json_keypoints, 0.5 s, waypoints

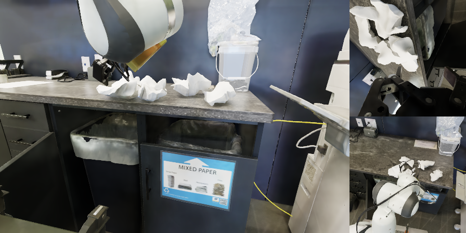R 536 65 104, 57 46 -68, -82 27 -51, 88. Camera 35 -250 151, 93 21 -31, 23 -97 2
{"arm": {"points": [466.6, 10.1, 185.2, 579.8, 50.2, 131.3, 491.4, 79.7, 76.3]}}

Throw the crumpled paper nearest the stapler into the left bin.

{"arm": {"points": [503.4, -17.3, 190.9, 617.6, 23.0, 139.2, 530.4, 49.5, 80.7]}}
